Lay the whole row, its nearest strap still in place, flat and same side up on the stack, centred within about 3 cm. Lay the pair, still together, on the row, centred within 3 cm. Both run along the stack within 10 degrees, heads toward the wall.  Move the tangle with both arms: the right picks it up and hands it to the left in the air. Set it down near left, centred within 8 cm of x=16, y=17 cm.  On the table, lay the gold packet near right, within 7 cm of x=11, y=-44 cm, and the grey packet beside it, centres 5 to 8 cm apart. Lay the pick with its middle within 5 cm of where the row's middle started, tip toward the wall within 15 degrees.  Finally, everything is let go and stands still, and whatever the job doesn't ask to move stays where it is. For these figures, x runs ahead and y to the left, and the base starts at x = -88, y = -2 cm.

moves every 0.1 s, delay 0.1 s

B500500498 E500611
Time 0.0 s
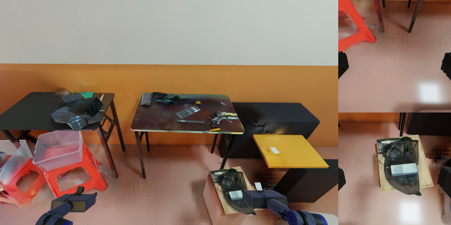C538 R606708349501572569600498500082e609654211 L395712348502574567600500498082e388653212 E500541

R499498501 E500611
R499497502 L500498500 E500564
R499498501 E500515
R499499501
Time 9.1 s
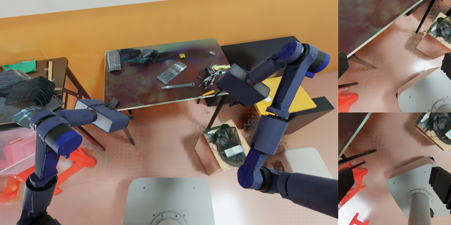C561 R554640346475595517581530450067e560627269 L454639333533578553585500447082e400645242 E500560

B518506492
B518506493
B518507493
B517507493
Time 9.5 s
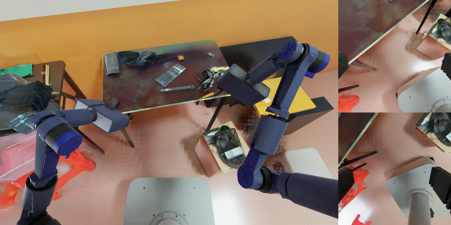C560 R553637345475595516582530452067e560625269 L453637331532578553585500448082e401643239 E500560

B517507492
B517507492
B518507492
B518507493
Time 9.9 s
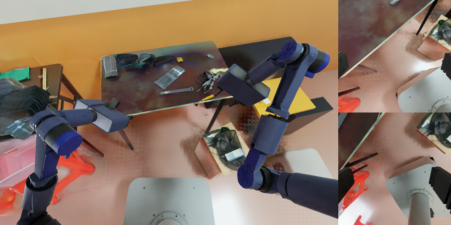C560 R556639341475595517582530451067e563626265 L456638328532578553585500448082e404644236 E500560

B518507493
B518507492
B518507492
B518507492
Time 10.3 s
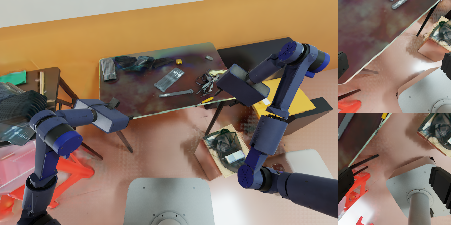C560 R555638344475595516582530452067e562625267 L455637329532578553585500448082e403643237 E500560

B518507493
B518507493
B517507493
B517507492
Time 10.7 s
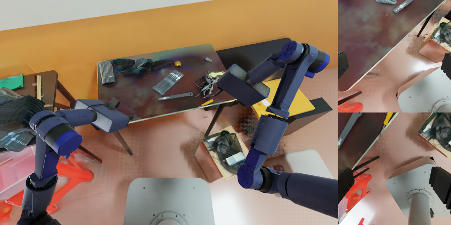C560 R556638344475595517582530451067e562625267 L455638330532578553585500448082e403644238 E500560

B517506492
B518506492
B518506493
B518507493
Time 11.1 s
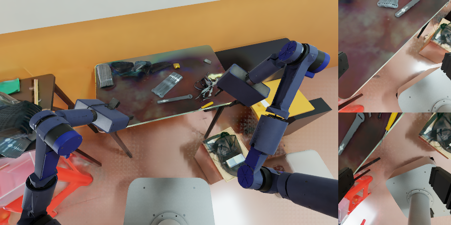C560 R555637344475595516582530452067e562625267 L455637330532578553585500448082e403643238 E500560

B518507493
B518506492
B518506492
B518506492
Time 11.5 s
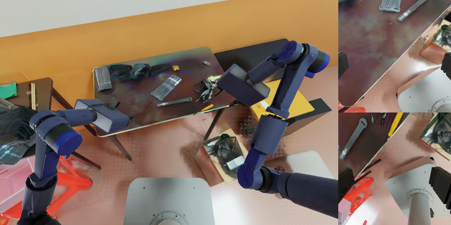C560 R556636345475595516583530453067e563623268 L456636329532578554586500449082e405642237 E500560

B518506493
B518506493
B518506492
B518506492
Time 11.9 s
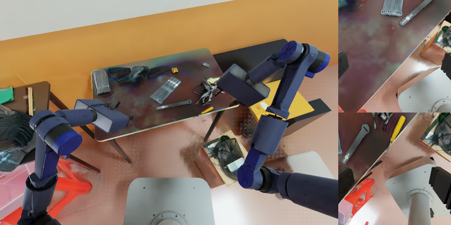C560 R556637343475595516582530451067e563624266 L456637328532578553585500448082e404643237 E500560

B518506492
B518506493
B518506493
B518506493
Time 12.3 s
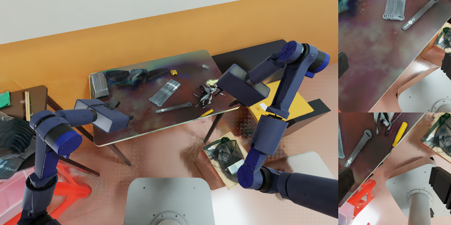C560 R557638343475595516582530452067e564625266 L457638328532578553586500448082e405644236 E500560

B518505493
B518505492
B518505492
B518505492
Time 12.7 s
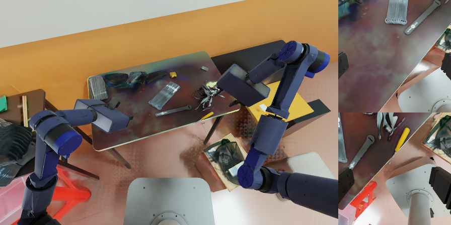C560 R558637343475595517582530451067e564625266 L457637329532578553585500448082e405643238 E500560

B518505492
B518504493
B519504493
B519504493
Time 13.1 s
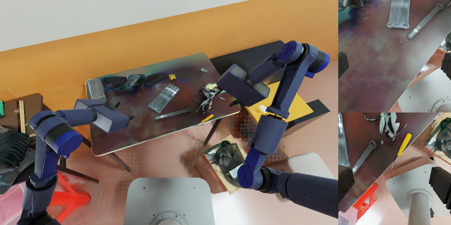C561 R554637344475595516583530452067e561624267 L454637329532578553586500449082e402642237 E500560

B519504492
B519505492
B518505492
B518505493
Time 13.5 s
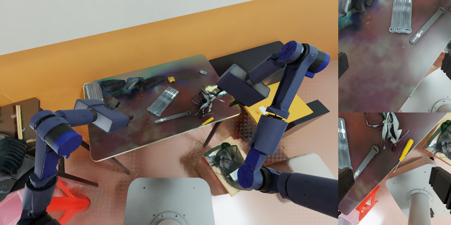C560 R550636342475595516582530452067e557624265 L450636328532578553585500448082e398642236 E500560

B518504493
B518504493
B519504493
B519504492
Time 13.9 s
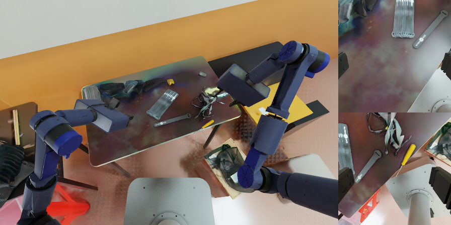C560 R558635343475595516582530451067e564622266 L457635329532578553585500448082e405640237 E500560

B519504492
B519504492
B518505492
B518505493
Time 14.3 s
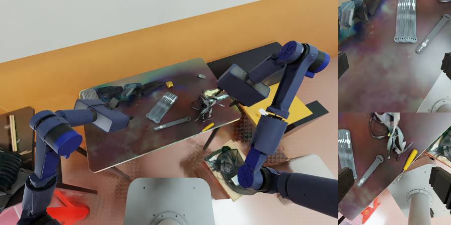C561 R558640343475595517582530451067e564627267 L458639330532578553585500447082e405645238 E500560

B518505493
B519504493
B519504492
B519504492
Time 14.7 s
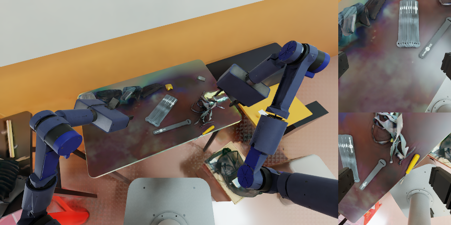C560 R555643345475595517582530451067e561630268 L455643332533578553585500447082e402648240 E500560

B519504492
B518505493
B518505493
B518505493
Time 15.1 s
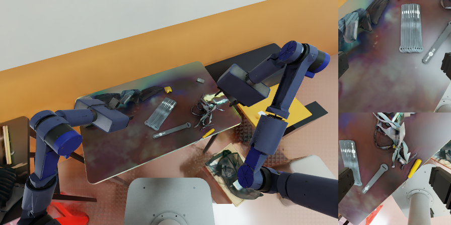C560 R555637342475595517582530451067e561624265 L455637328533578553585500447082e402643237 E500560

B514503495
B509501496
B505500498
hold
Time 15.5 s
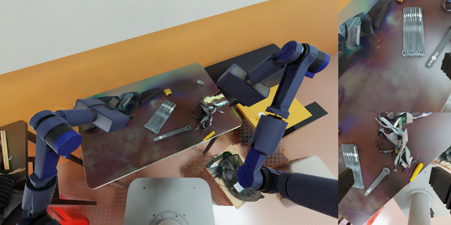C560 R555638343475595516583530452067e563625267 L455638328532578554586500449082e404643236 E500560

hold
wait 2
L503502501e501500502
L512506503498502500500e503498507
L522512505496504501500e506497515
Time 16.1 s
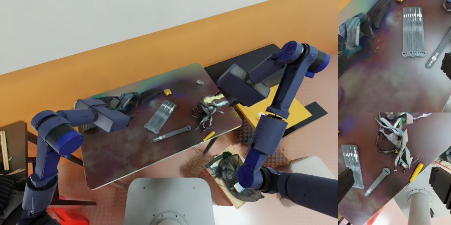C560 R555638343475595516583530452067e563625267 L457640329532579552585500448082e405643238 E500560

L532516508495506501500e508495521
L539520510493507502500e510492526
L543525510492507503500e512490530
L545528510491507504500e513487533
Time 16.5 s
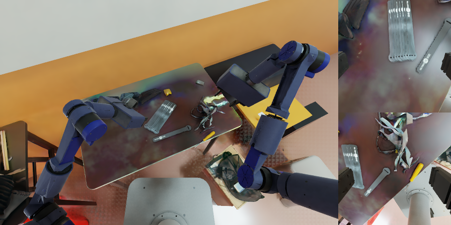C560 R555638343475595516583530452067e563625267 L471647332533584542581497441082e408641246 E500560

L543530509490507505500e515484536
L539531509490506506500e516482536
L534531509490505508500e517479537
L527530510490503508500e517476537
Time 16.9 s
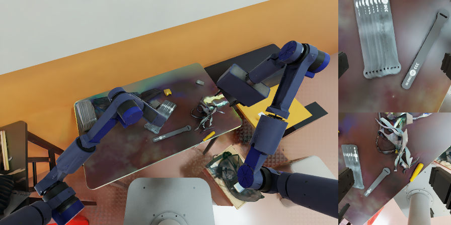C560 R555638343475595516583530452067e563625267 L488662335529592525575494434082e414634261 E500560

L519528512490501508500e517474535
L511526514491499509500e517472533
L504522516492497510500e516471531
L497517518493495509500e515472528
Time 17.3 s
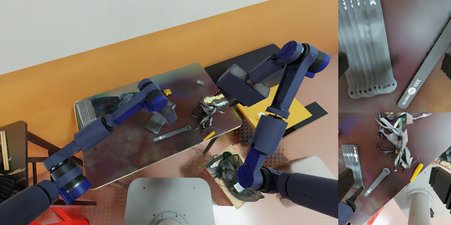C560 R555638343475595516583530452067e563625267 L495676341514599509577494436082e422621276 E500560

L493513518495494508500e514474523
L490509517496494508500e513476519
L488506517496494506500e511478516
L489503515497494505500e508482513
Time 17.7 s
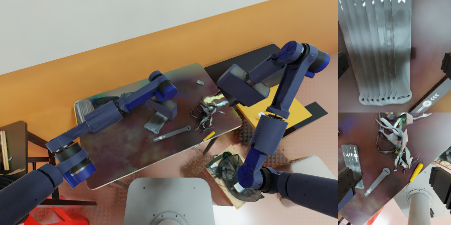C560 R555638343475595516583530452067e563625267 L491680348504600502582498443082e427612284 E500560

L492501511499495504500e506487509
L496499507e503493504
L498499502e500498502
hold
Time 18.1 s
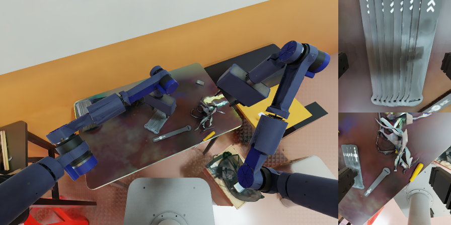C560 R555638343475595516583530452067e563625267 L488681351499600501585501447082e429607288 E500560

hold
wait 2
L501506499e503500499
L504516498e507501496
L504516498e508501496
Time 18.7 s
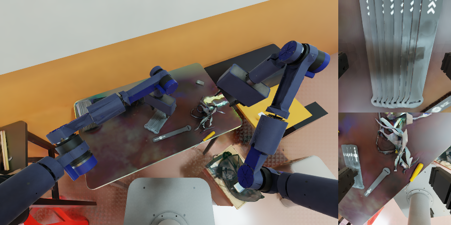C560 R555638343475595516583530452067e563625267 L489683352499600501585501448082e429607288 E500560

L502508498e504500498
L501502499
hold
hold
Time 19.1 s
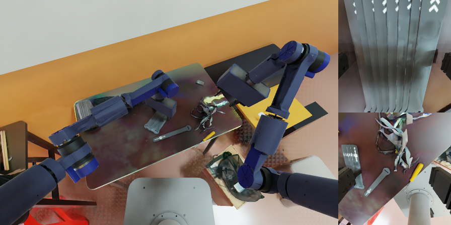C560 R555638343475595516583530452067e563625267 L490685351499600501585501448082e431607287 E500560

hold
L500502500
L500503500
L499503500
L499503500
L500503500
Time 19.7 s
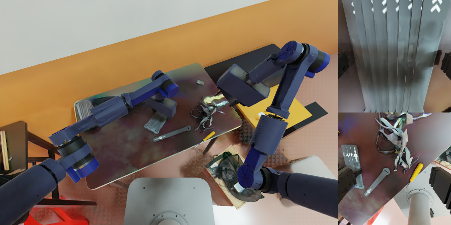C560 R555638343475595516583530452067e563625267 L489686351500600501585501448082e431607287 E500560

L500503500
L500503500
L500503500
L500503500
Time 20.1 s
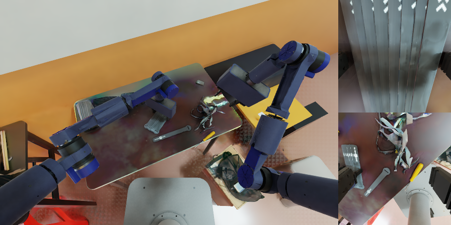C560 R555638343475595516583530452067e563625267 L489688351499600501585501448082e431608287 E500560

L500503499
L500503500
L500504500
L500500500
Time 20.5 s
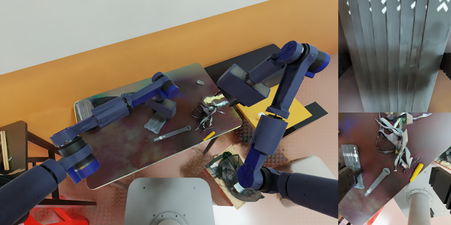C560 R555638343475595516583530452067e563625267 L489688351499600501585501447082e431608286 E500560

L500500500
L499501499
L500499499
hold
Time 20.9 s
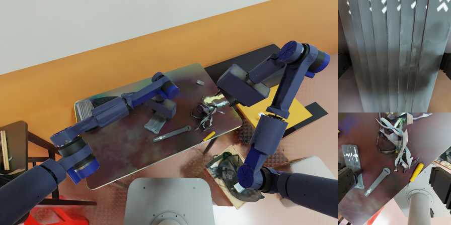C560 R555638343475595516583530452067e563625267 L489688351500600501585501447082e431608286 E500560

hold
hold
hold
L500501500
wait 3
L500502500
L500502500
L500501500500500500477
L500501500500500500477
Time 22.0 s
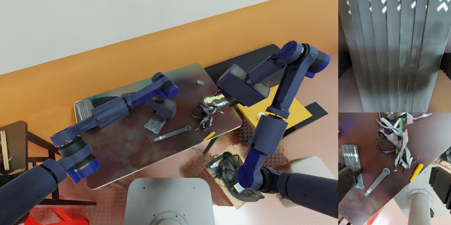C560 R555638343475595516583530452067e563625267 L490688351500600501585501447076e431608286 E500560

L499501500500500500489
L499501500500500500491
L499501500500500501491
L500501500500500501491
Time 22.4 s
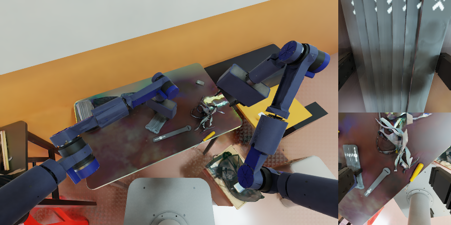C560 R555638343475595516583530452067e563625267 L490688351500600501585500447068e431608286 E500560

hold
L499501500
L499500500
hold
L500500500
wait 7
L500497500
L500493500
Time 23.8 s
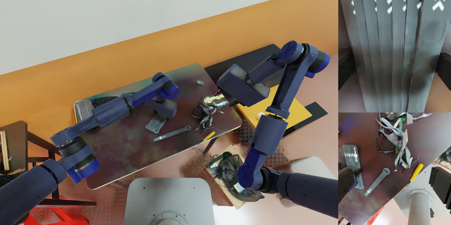C560 R555638343475595516583530452067e563625267 L490688351499600501585501447068e432607287 E500560

L500485500
L501479500
L489472500500508500490
L477467500500516500490
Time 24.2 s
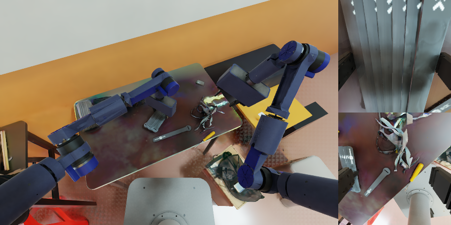C560 R556638343475595516583530452067e563625267 L488679351499600501582502443068e427607288 E500560

L473467501500517500490
L473466501500517500490
L473466501500517500490
L473466501500517500490
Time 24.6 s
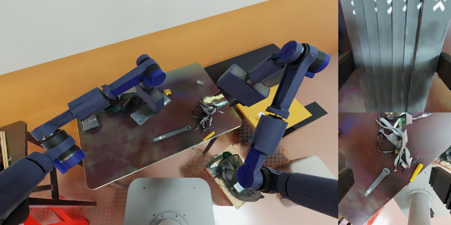C560 R555638343475595516583530452067e563625267 L476664351499600501563502423068e415607292 E500560

L485481501500510500490
L497496501
hold
hold
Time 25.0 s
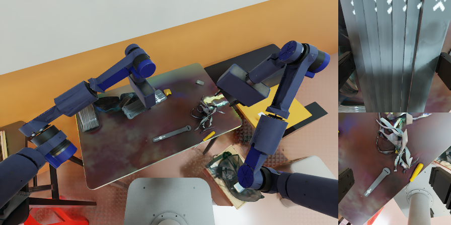C560 R555638343475595516583530452067e563625267 L472658352499600502556502417068e410606294 E500560

hold
L500500500e500500500
L499500501499501499490e499501500
L497501502499504499490e498502499
L494501502500506500490e497503498
L492500503501506500490e496505498
L491500504500508499490e496505497
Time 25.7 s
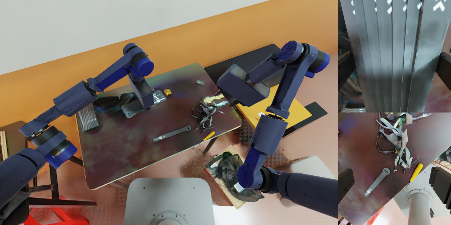C560 R555638343475595516583530452067e563625267 L470659352500600501549501413068e409607293 E500560

L489501504500510499490e495506497
L487501505501511499490e494506496
L486501505500512499490e494507496
L484501505500512499490e494507496
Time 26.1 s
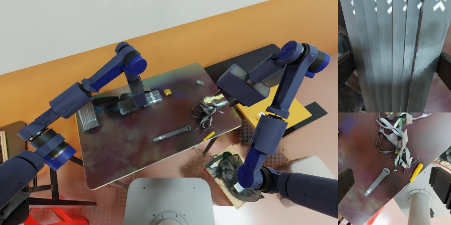C560 R555638343475595516583530452067e563625267 L465658354502600502533501405068e407609291 E500560

L482501506501513499490e493508495
L479502506501515500490e493508494
L478503505501515500490e493508494
L477503505501515499490e492509494
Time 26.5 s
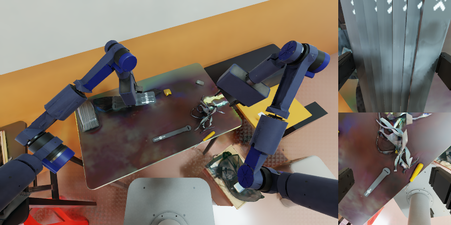C560 R555638343475595516583530452067e563625267 L457659357503600503513502401068e404612289 E500560

L475504505500516500490e493508493
L473504504500516500490e493508493
L472504504501516500490e491509492
L471505503501516500490e491509492
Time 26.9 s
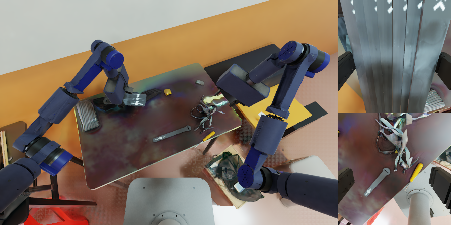C560 R555638343475595516583530452067e563625267 L446660359504600503487503401068e401616286 E500560

L470505502501516501490e492509492
L469506501501516501490e492509491
L469506500500516501490e492509491
L468506499500515501490e492508492
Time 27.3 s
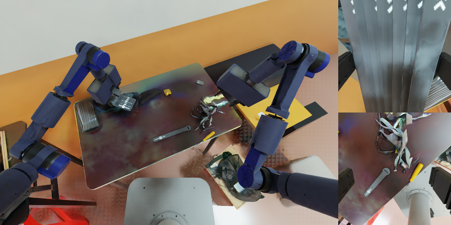C560 R555638343475595516583530452067e563625267 L433662360504600503461505408068e397620283 E500560

L468507498500515501490e492508491
L468507497500515501490e493508491
L469507496500514501490e493508491
L470507495500513501490e493507492
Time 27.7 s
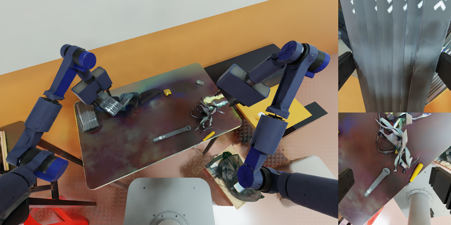C560 R555638343475595516583530452067e563625267 L419665359503600503439504421068e394623279 E500560

L470506495499513501490e494507492
L471506494499513501490e495506493
L474506494500511501490e494506492
L476506493499510501490e495505493
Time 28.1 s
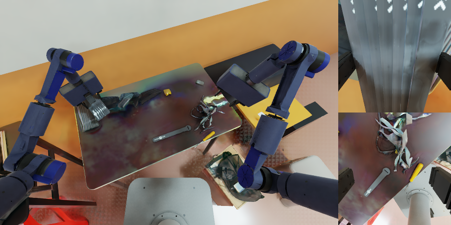C560 R555638343475595516583530452067e563625267 L406667357502600502424503435068e391626276 E500560

L477506493499509501490e496504494
L479505494499508501490e496504494
L483504495499507501490e496503495
L486503495500506501490e497503496
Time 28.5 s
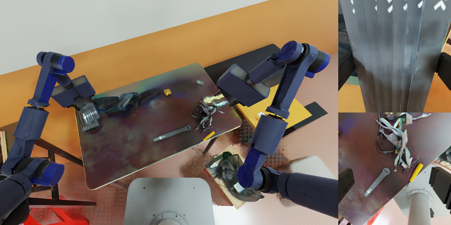C560 R555638343475595516583530452067e563625267 L397669354501600500415501447068e389628273 E500560

L488503496500505500490e498503496
L491503497499503500490e499502498
L496502498e499501499
Le499501499
